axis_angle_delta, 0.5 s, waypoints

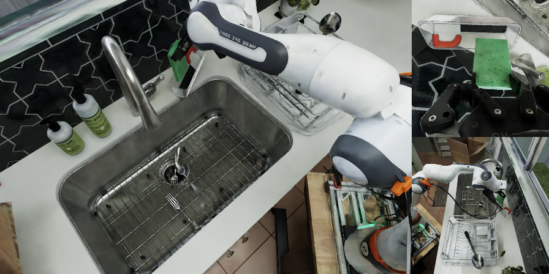R 655 -537 418, 52 -14 -84, 26 97 0, 65. Camera 514 107 1043, 4 -47 -88, -100 -7 -1

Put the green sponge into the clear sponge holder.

position: 0.2 -0.2 -4.1; rotation: -0.26 -0.70 -0.67 1.5; gripper: 2.5
